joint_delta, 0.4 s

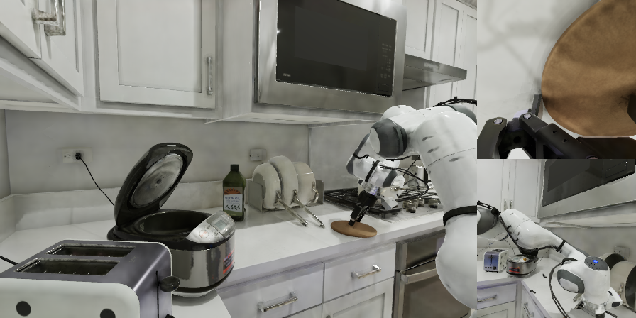R joints -27 32 -26 -96 44 127 -84, 512 -490 11, 35 11 -93, -15 99 6, 86. Camera -15 572 392, 80 -59 -8, -59 -81 1

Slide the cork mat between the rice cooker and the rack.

R610406457331423592629499
